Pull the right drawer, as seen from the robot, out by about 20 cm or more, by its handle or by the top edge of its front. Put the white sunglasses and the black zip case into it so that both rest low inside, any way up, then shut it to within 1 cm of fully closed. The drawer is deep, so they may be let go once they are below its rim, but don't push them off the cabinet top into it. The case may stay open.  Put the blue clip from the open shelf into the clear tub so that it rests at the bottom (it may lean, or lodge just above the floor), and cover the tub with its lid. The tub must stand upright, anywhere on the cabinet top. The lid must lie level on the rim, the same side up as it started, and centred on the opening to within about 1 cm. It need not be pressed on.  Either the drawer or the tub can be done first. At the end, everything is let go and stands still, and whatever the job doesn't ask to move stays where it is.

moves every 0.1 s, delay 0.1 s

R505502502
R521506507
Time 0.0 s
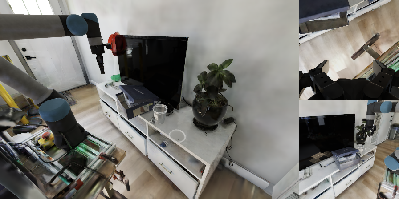C531 R422561446499600498534499406085

R545514514500498500500
R574526520
R604540523501496500500
R630556521501495500500
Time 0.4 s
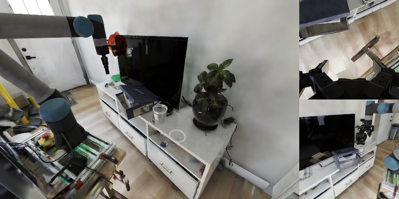C531 R431564449499600498535499406085

R608549514501496500500
R621563507501496500500
R588549502
R605565494500496500500
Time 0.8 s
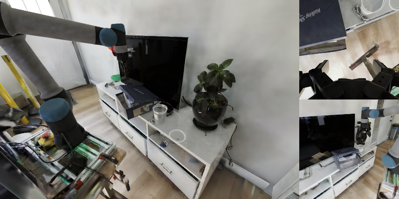C531 R459576453499600499538500408085

R618583484500496500500
R597571484500496500500
R607586474500496500500
R577566478
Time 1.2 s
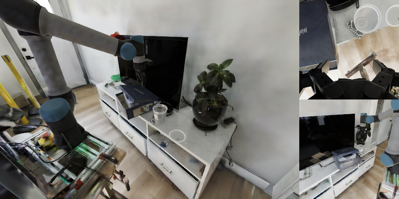C531 R484592451499600499541500409085

R583579469500497500500
R583588461500497500500
R566573466
R563576462500497500500
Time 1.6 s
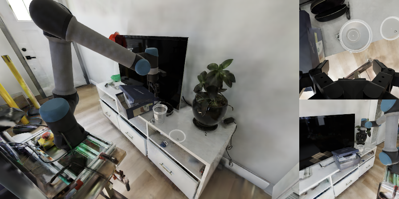C531 R504610445500600500543500410085

R552570464
R541558469
R528542477
R516527485
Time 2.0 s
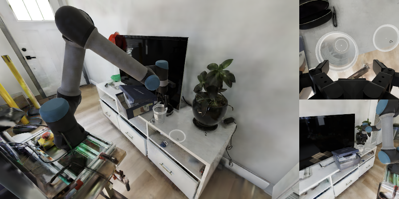C531 R518626436500600500545500411085

R508515492
R504508495
R501505497
R500503498
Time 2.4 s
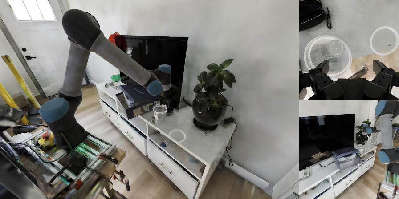C531 R521631434500600500545500411085

R500503499
hold
hold
hold
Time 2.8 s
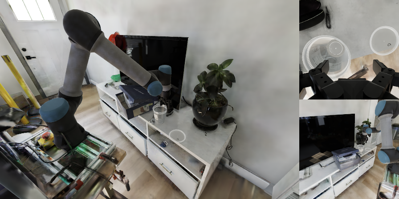C531 R521632434500600500545500411085

hold
hold
hold
R499502500501499499460
R498505500501499499460
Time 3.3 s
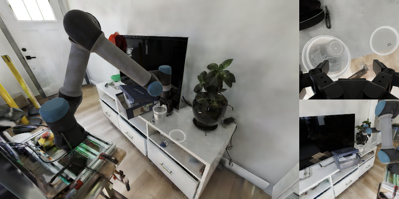C531 R521632434500600500545500411085

R498508500501499500460
R497509500
R497509500500500500460
R497510500500500500473
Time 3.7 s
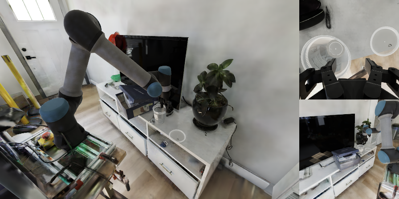C531 R521633434500600500546500411051

R498509500500500500485
R498509500500500500485
R498509500500500500494
R498508500
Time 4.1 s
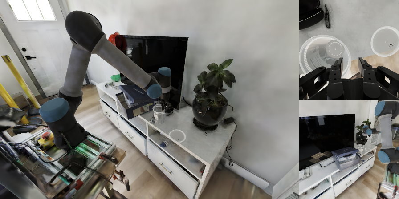C531 R521635434500600500546500411031

R498508500
R498507500
R498506500
R498506500
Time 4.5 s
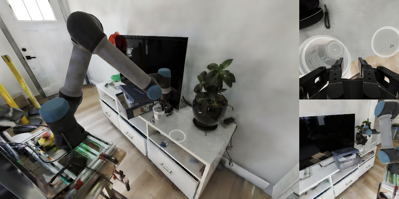C531 R521636434501600500546500411030

R498506500
R498506500
R498506500
R498506500
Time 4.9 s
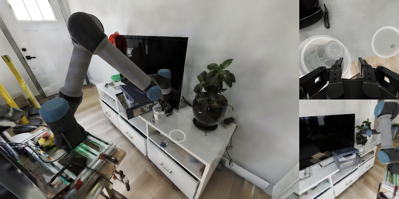C531 R521637434501600500546500411030

R498506500
R498506500
R498505500
R498505500
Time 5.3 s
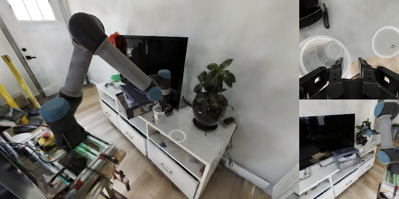C531 R521639434501600500546500411030

R498504500500500501470
R498503500500500501470
R498502500500500501470
R498502500
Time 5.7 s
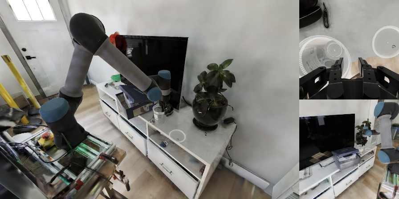C531 R521639434500600500546500411024

R499501500500500500482
R499501500500500500493
R499501500500500500493
R499501500500500500493
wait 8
R500498500
R500496500
R502494499
R503492499
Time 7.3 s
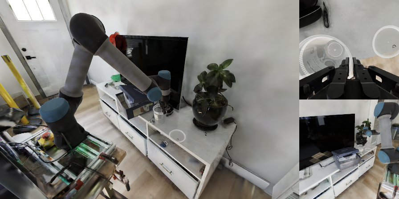C531 R521639434500600500546500411007

R505492498
R507492497
R513492495
R517493494
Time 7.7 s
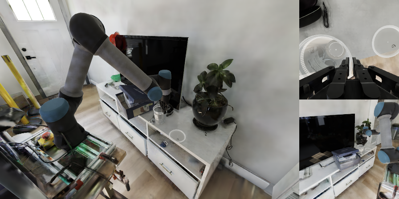C531 R521639433499600500546500411007

R521494492
R523496491
R524498491
R521498491
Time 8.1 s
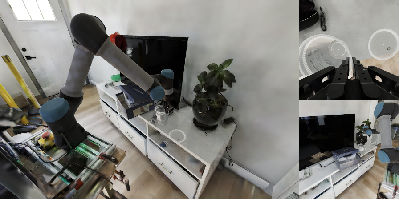C531 R526637431500600500546500411007

R520499492
R519499492
R518499493
R517499493
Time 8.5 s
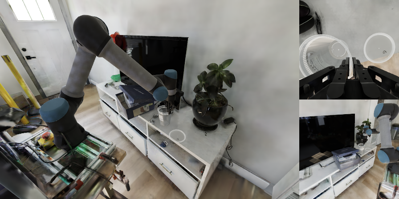C531 R530637430500600500546500411007

R515499494
R514499494
R513499495
R512499495
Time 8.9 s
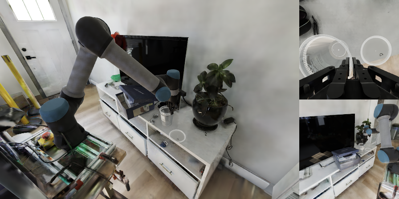C531 R533637428500600500546500411007

R511499495
R510499496
R509499496
R507499497
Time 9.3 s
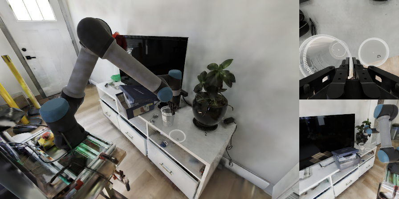C531 R536637427500600500546500411007

R507500497
R506500497
R506500497
R506500497
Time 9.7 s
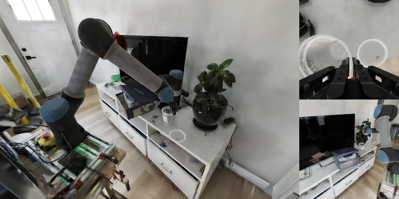C531 R537637427500600500546500411007

R504500498
R504501498
R503502499
R503502499
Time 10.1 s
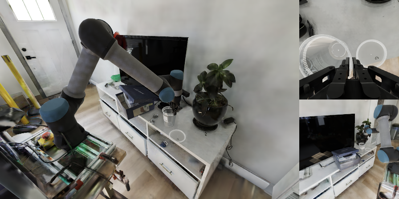C531 R538638426500600500546500411007

R503503499
R502503499
R502504499
R501504500
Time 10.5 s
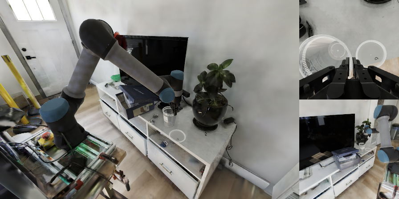C531 R539638426500600500546500411007

R501505500
R500505500
R500505500
R499504500
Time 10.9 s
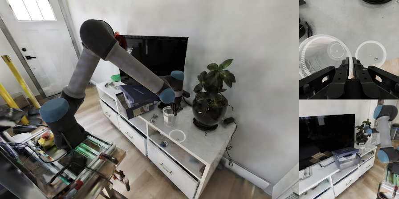C531 R539639426500600500546500411007

R499504500
R499503500
R498503500
R498503500
R498503500
R498503500
R498503500
R498503500
R498503500
R498503500
R498502500
R498502500500500501523
R498502500500500501523
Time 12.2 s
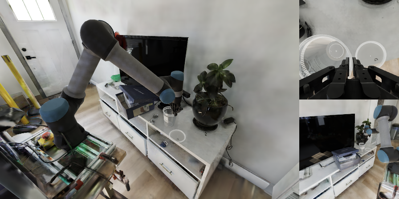C531 R539639426501600500546500411007

R498502500500500501523
R498502500500500501523
R499502500500500501515
hold
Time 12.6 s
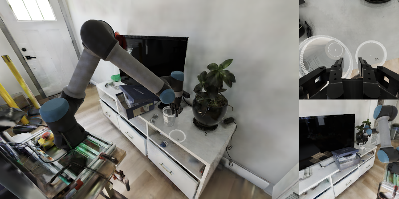C531 R539639426500600500546500411030

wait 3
R501499500
R501499500
hold
R501493500500500499540
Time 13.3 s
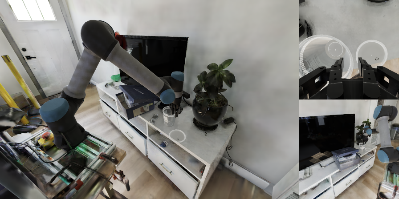C531 R539640426499600500546501411030

R501487500500500499540
R501481500500500499540
R500476500500500499540
R500474500500500500540
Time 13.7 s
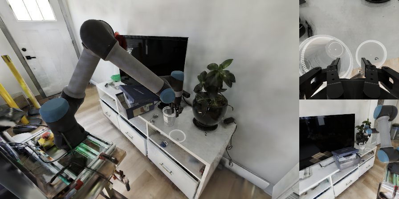C531 R539638426500600500546500411049

R500479500500500500528
R500484500500500500515
R501490500500500499515
R501493500500500499507
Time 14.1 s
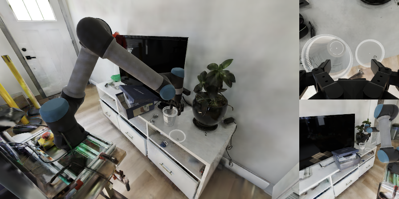C531 R539634426499600500546501411081

R501495500
R501496500
R500497500
hold
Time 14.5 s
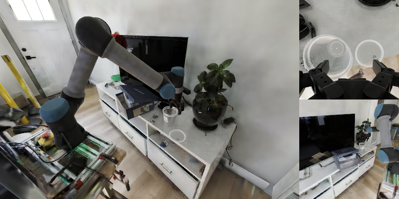C531 R539632426500600500546500411085

hold
hold
R499502500
R499502500
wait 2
R501503493501503501500
R504508471505511502500
R507514441510523504500
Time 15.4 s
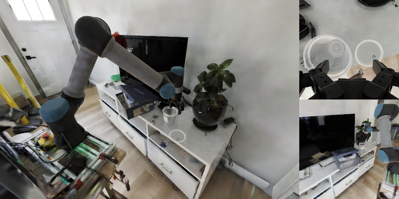C531 R539632425500600500545500411085

R507521407516536506500
R505525378522548507500
R503521398519541505500
R498520386522546505500
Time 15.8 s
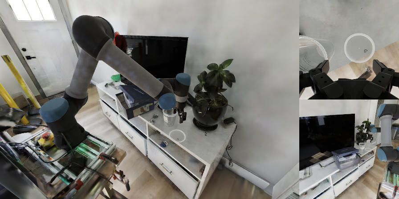C531 R541636407498599512521512403085

R493518382523549504500
R488516378524551504500
R485513385523549503500
R486510408519539502500
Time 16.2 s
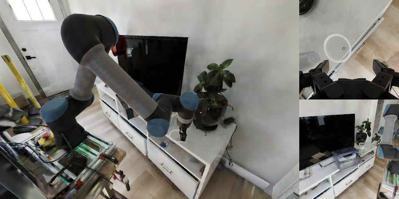C531 R540640379503595530482530406085

R489507438513527502500
R493504463508516501500
R496503481505508501500
R498503491503504500500
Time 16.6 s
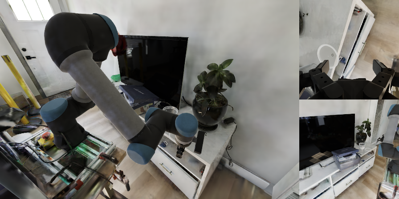C531 R537641361511591540459541418085

R499503496
R499503498
R499502499
hold
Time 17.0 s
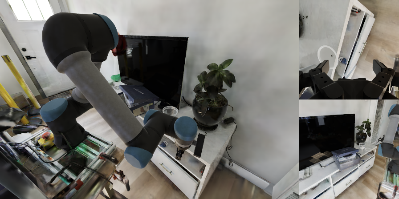C531 R537642360512590541457542420085

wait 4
R503505500
R510519499502501501500
R520541498506502501500
R530567497509503502500
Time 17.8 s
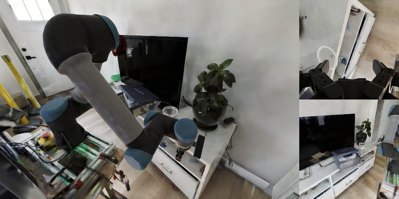C531 R537644359512590542456543421085

R537595497513504502500
R538621499516505503500
R530600499513504502500
R525615503515505502500
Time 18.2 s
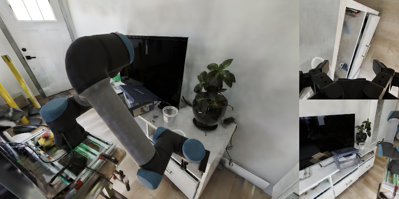C531 R545664359512586550453549427085

R517626507516506503500
R512602507512505502500
R505614511514506502500
R498617515514506502500
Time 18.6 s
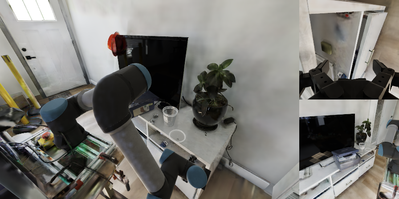C531 R550691360512579560449556435085

R491620519514506502500
R487611520513506502500
R487587517510505502500
R490558512507503501500
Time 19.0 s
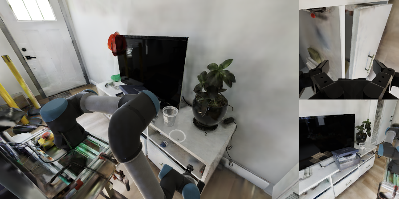C531 R548719364514572568445562444085

R494534507504502501500
R498517503
R500508501
R501504499
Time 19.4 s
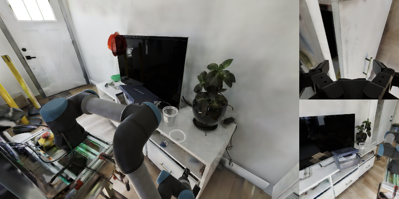C531 R546729367514569571443564448085

R501501499
hold
hold
hold
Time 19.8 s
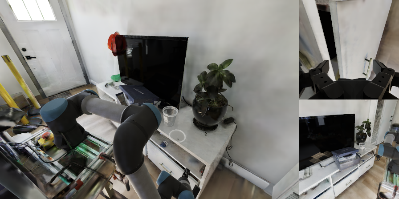C531 R546730367514569571443564449085

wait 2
R502505502
R504511503
R506516505
R506518507
R506516507
R505514508
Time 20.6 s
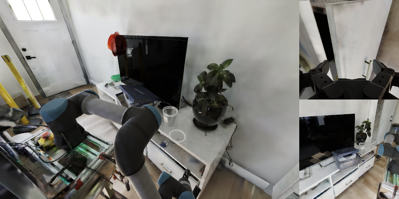C531 R548733367515569571443564449085

R505511507
R505510507
R505509507
R505509507
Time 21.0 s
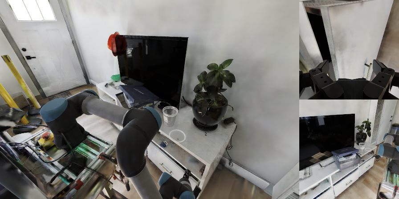C531 R549736368515569571443564449085

R504508506
R502508505
R501508504
R500507503
